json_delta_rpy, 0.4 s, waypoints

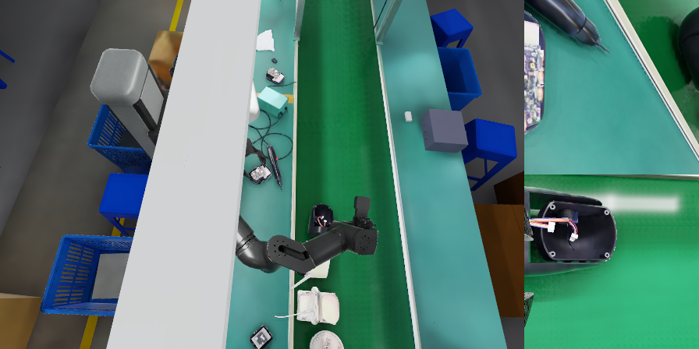R 528 -219 198, -5 38 -92, 100 -4 -7, 42. L 155 50 42, 52 -59 -61, -75 -66 0, 92. Camera 214 -514 1368, -3 39 -92, 100 7 0

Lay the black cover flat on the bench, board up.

{"right": {"position": {"x": 0.0, "y": -0.1, "z": -0.1}, "rotation": {"roll": -0.1, "pitch": 0.0, "yaw": 0.0}, "grip": 0.46}, "left": {"position": {"x": 4.6, "y": -5.1, "z": -6.2}, "rotation": {"roll": 0.0, "pitch": 0.1, "yaw": 0.0}}}
